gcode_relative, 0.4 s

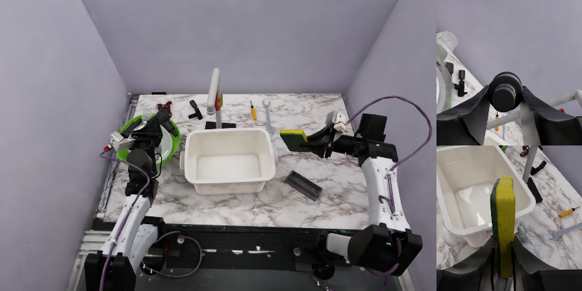R 292 -192 300, 31 93 -18, 95 -29 11, 13. L 324 331 304, 94 32 15, 3 -49 87, 36. Camera -162 30 974, 53 8 -85, 10 -99 -3

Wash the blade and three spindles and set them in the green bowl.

T1 G91 G1 X0.0 Y0.0 Z0.0 A0.0 B0.0 C0.0 S0.0
T2 G91 G1 X2.3 Y52.3 Z-0.7 A4.3 B3.7 C8.6 S0.0
